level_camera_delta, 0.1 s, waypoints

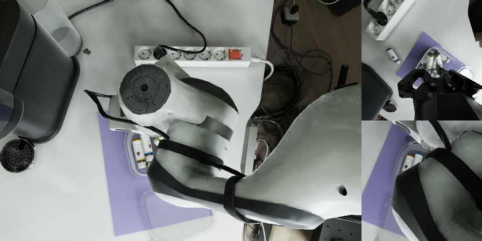R -44 709 122, 1 100 2, 70 1 -72, 39. Camera 798, 0 98 20, 100 0 0

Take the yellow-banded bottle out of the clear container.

R502520498500500501494
